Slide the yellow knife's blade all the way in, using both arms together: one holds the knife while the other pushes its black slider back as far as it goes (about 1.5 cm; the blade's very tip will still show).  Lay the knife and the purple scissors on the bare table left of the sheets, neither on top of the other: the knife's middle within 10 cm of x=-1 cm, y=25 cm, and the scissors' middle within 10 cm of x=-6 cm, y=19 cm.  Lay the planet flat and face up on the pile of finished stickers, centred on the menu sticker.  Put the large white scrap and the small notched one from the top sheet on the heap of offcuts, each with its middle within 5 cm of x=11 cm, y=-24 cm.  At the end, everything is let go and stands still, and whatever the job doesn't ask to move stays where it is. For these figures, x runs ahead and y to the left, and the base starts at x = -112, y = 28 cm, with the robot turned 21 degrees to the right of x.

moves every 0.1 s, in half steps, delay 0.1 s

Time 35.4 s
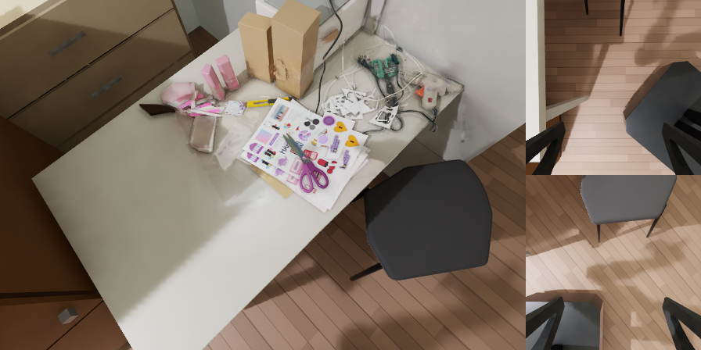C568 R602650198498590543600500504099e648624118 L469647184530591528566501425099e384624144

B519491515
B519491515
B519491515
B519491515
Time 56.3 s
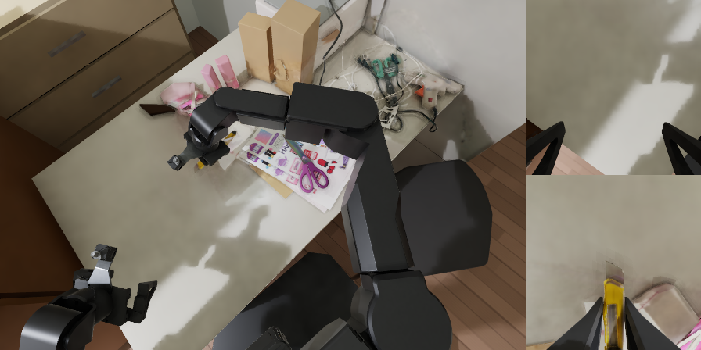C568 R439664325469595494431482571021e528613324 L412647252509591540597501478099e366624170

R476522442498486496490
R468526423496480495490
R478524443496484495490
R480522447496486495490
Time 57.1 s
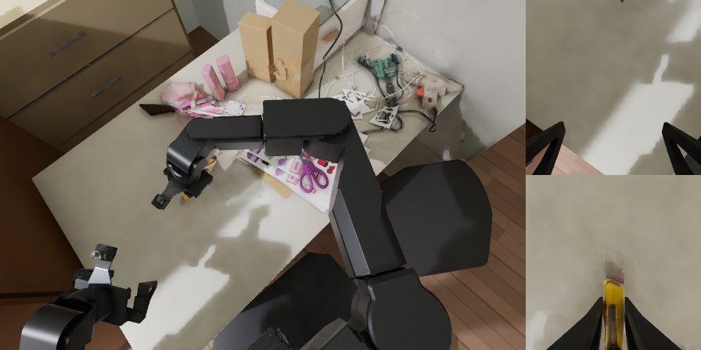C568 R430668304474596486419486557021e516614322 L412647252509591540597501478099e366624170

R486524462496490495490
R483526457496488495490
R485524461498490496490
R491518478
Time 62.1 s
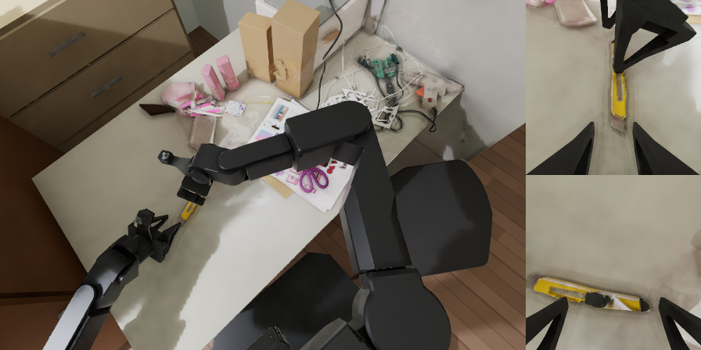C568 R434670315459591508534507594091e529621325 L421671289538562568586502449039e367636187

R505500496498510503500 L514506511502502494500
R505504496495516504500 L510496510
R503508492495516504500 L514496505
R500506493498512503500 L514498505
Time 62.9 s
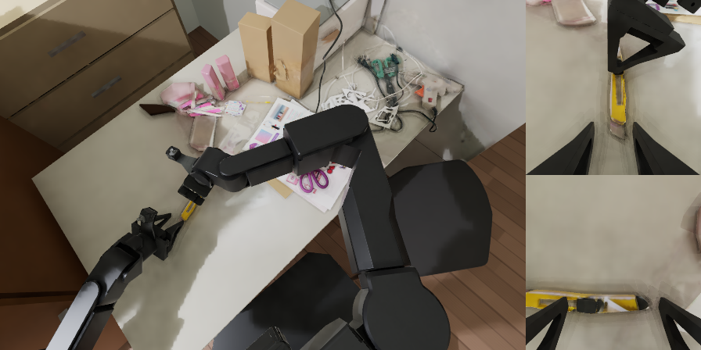C568 R436673316459590512547510588091e528624325 L422672290540561569586501449039e367638188

R499492494 L504500501
R499492494
R499494494
hold
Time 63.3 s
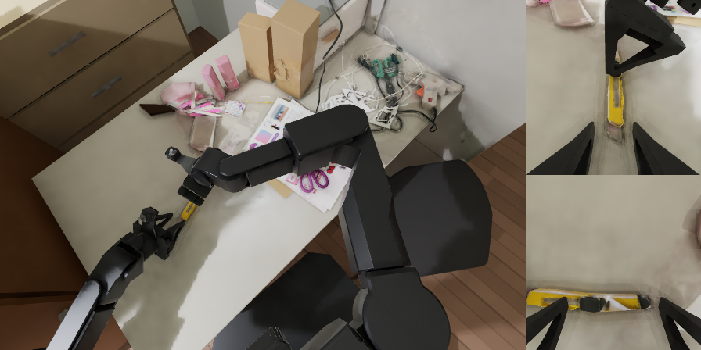C568 R435672315458590512546510588091e528624325 L423672290540561568586500449039e367638189

hold
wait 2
L509504512
L514510521
L516512522
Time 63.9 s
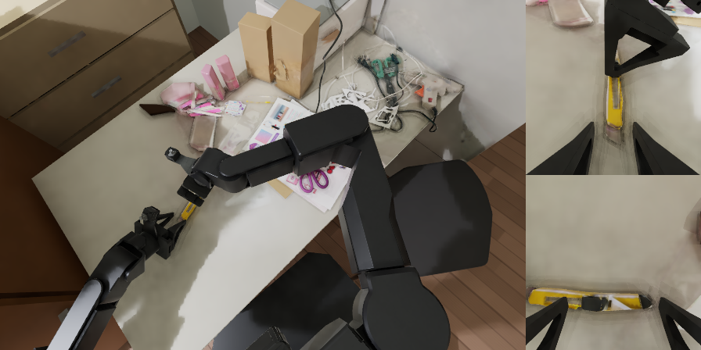C568 R435672315458590512546510588091e528624325 L425672292541561568586500448039e368638191

L507514518
L499510512
L497514508
L498518503
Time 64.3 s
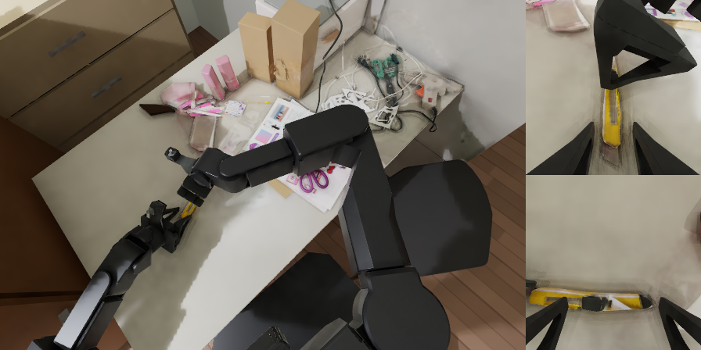C568 R435672315458590512546510588091e528624325 L426673295541560569586501448039e369639194

L498522503
L499524502
L499524502
L498522499
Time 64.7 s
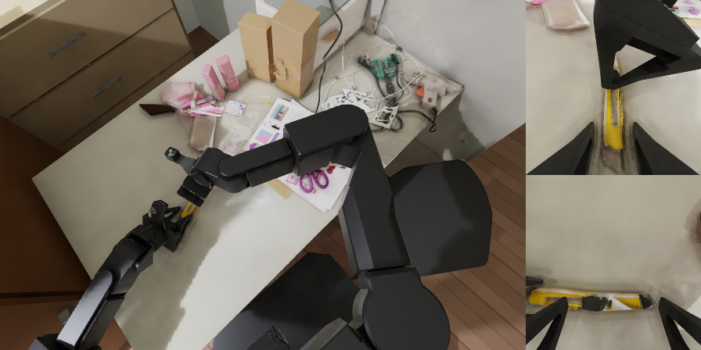C568 R435672315458590512546510588091e528624325 L426675296541560569586501448039e369640195

L497518498
L497514498
L496512499
L496510499
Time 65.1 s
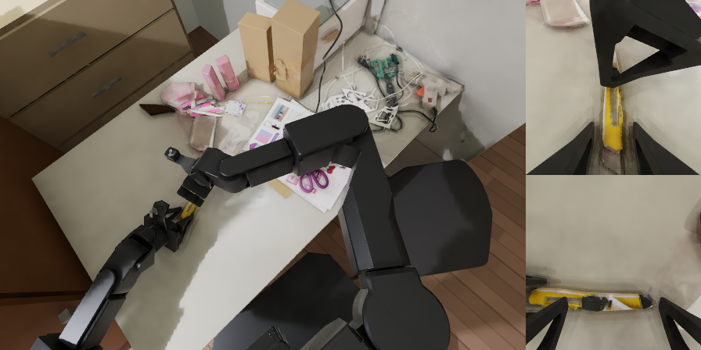C568 R435672315458590512546510588091e528624325 L426676296541560569586501449039e369640195

L498508499
hold
hold
L500502500497500500482
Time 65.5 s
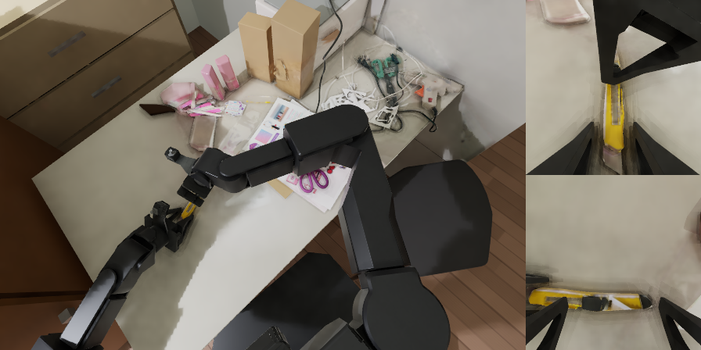C568 R435672315458590512546510588091e528624325 L426677295540561568586501449039e369641195

L500502500497500500482
L499500502500500500471
L497500500500500500480
L497500500500500500482
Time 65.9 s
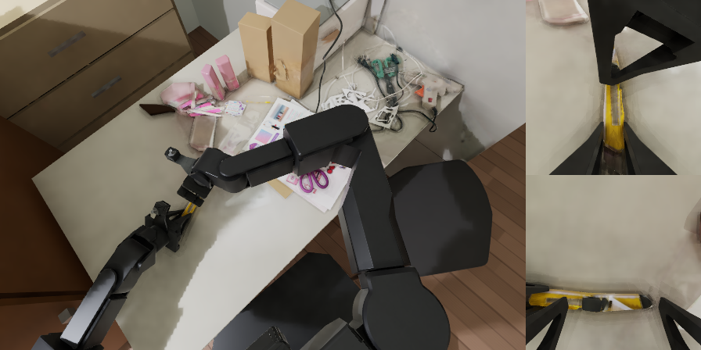C568 R435672315458590512546510588091e528624325 L426677295541561568586500448019e369641195

L497500500500498500482
L497500500500500500482
hold
hold
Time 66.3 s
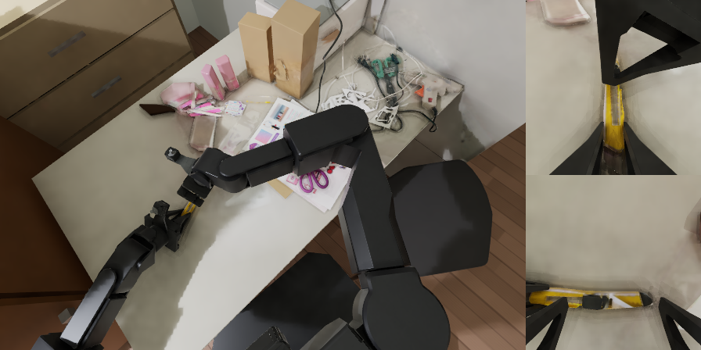C568 R435672315458590512546510588091e528624325 L426677296541560568586500449019e369641195

hold
hold
R503512502500498500500
R505522504498496499500
R505530504
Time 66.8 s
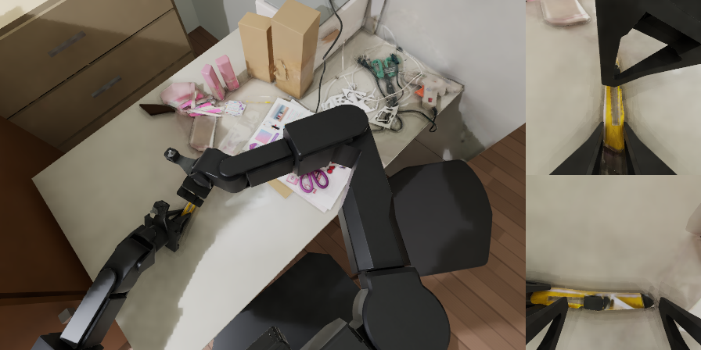C568 R435673313457590510543511589091e528624325 L426677296541560568586500449019e369641195

R506530509
R507522510
R507524510
R506530509
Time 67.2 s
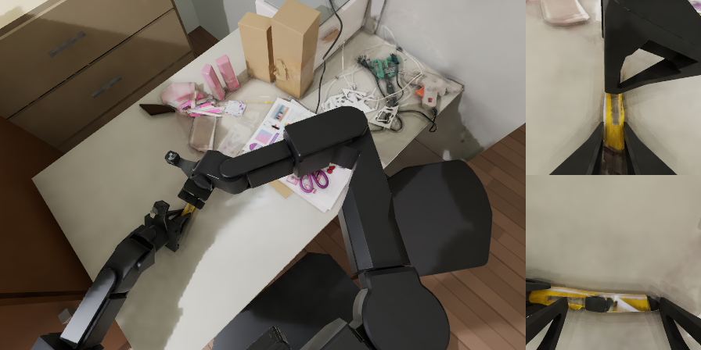C568 R434674313456589510543511590091e528625325 L426677296541560568586500449019e369641195

R508530509
R508532509
R510532507
R510532507 L504500498
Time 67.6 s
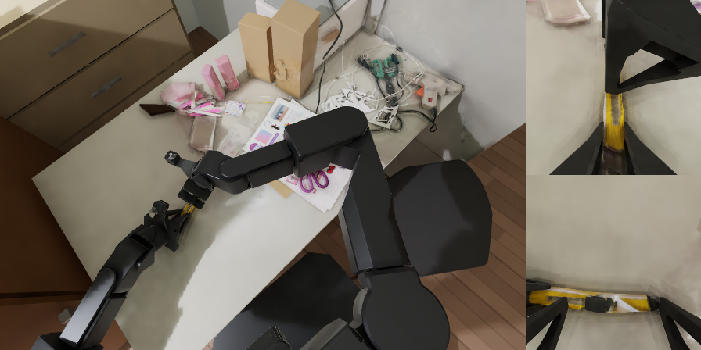C568 R434674313456589510543511590091e529626326 L426677296541560569586500449019e369641195

R510532507498502496494 L504500498
R510532507497502498494
R510532507495502496489
R508532503495502496493
R509532504495500496490
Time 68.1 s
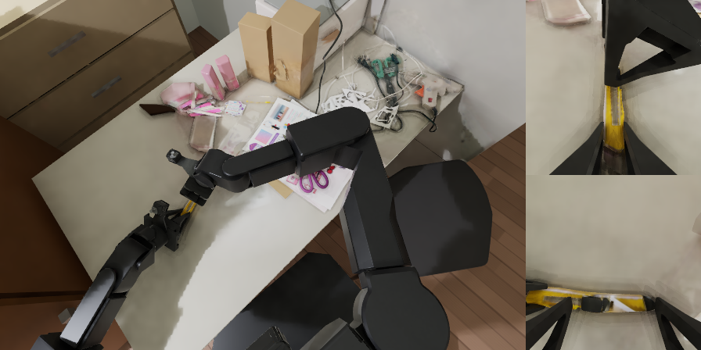C568 R435674315454588510543512589079e530626326 L426677296540561569586501449019e369641195

R511532506494500495494
R510532507494500495490
R510530507494500495493
R511532506494502495490
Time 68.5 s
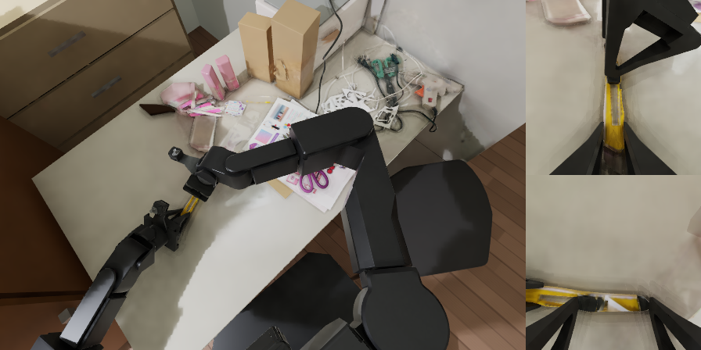C568 R436674316453588508542513590067e532627326 L426677296540561569586501449019e369641195

R509530504494502495493
R507532500494500495500
R506530499495500494500
R507530498495502494500
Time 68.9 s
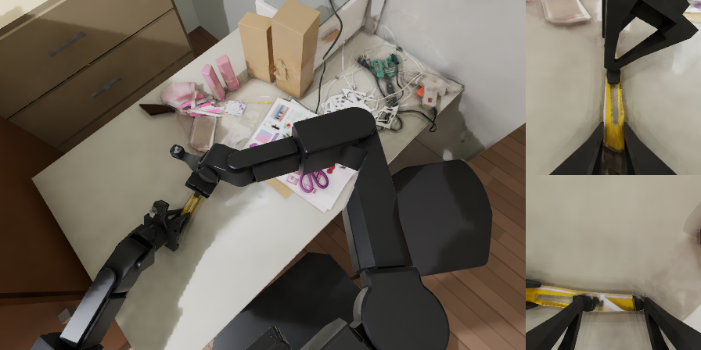C568 R436674317453588508541515590060e533627326 L426677296540561569586501449019e369641195

R506530499496502495500
R505530496496500495500
R507530498495500494500
R507532498495502494500
R506532499496502495500
R505530496496502495500
R507532498495500494500
R505532496495500494500
R506530499496502495500
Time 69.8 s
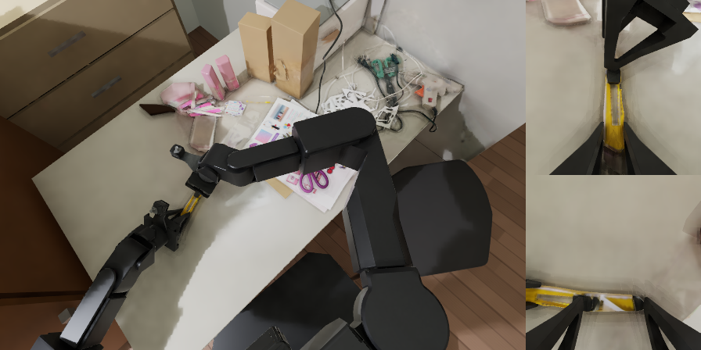C568 R436674317453588507542515590060e533627326 L426677296540561569586501449019e369641195

R506530499496502495500
R505520496495500494500
R505510496495500494500
R506500499496502495500
R503492500
R500490500
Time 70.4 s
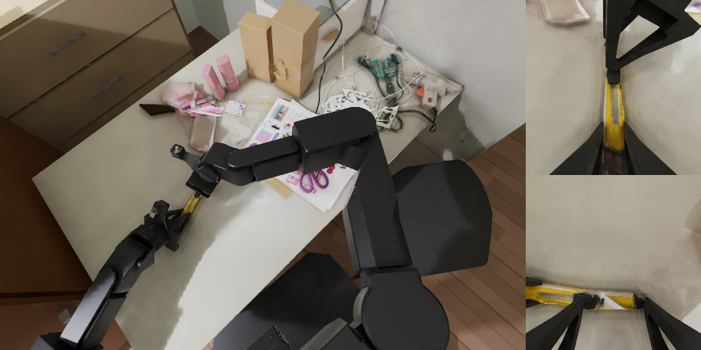C568 R437674316455589506543516589060e533627326 L426677296541561568586501449019e369641195

R499492502
R496494499505502496520
R494496495509504494520
R490498487509500494528
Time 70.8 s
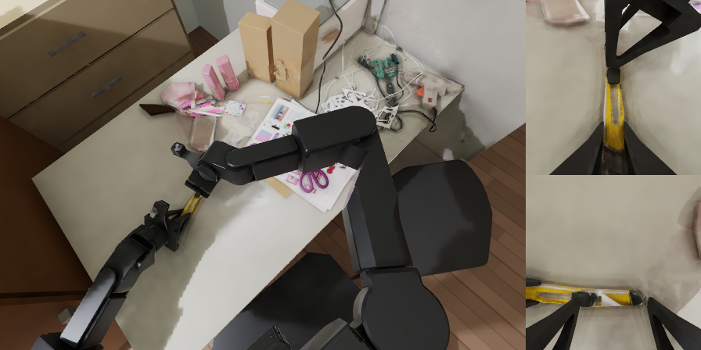C568 R437672317457590509546514588078e532626326 L426677296541561568586501448019e369641195

R494506485506498495519
R496510495505498496510
R498514496
R497518498
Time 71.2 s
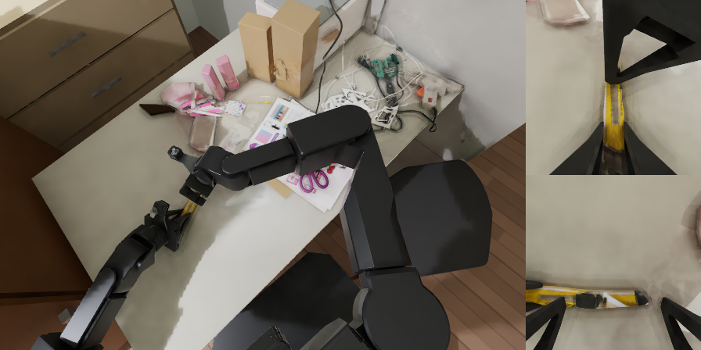C568 R436673316458590511546511588095e530625326 L426677296541561568586501448019e369641195

R498522496
R498520496
R499524494
R498526496
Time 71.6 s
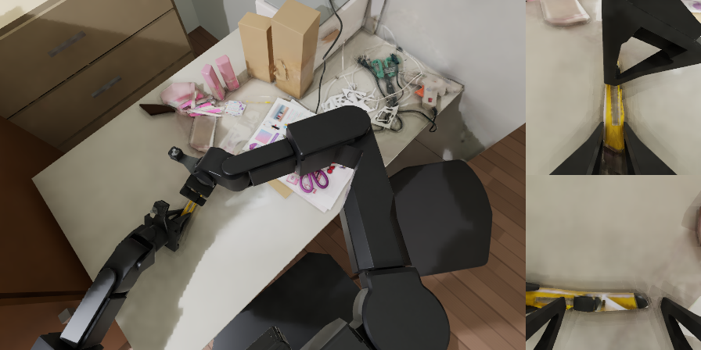C568 R436675316458590512546510588095e530625326 L426677296541561568586501448019e369641195

R498522496
R498520496
R498518499
R500516497
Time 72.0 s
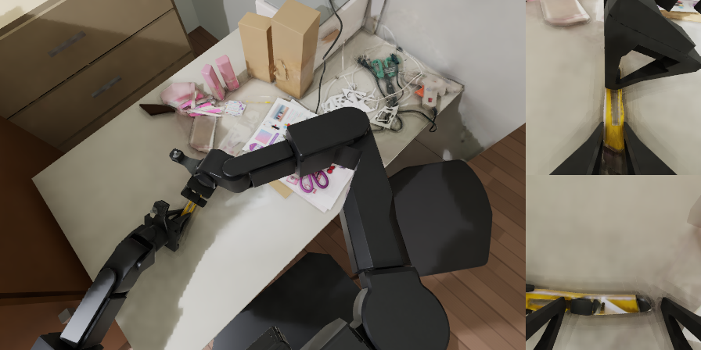C568 R436676316458590511546510588095e530626326 L426677296541561568586501448019e369641195

R500514497
R500514497
R500514497
R500514497
R500514497
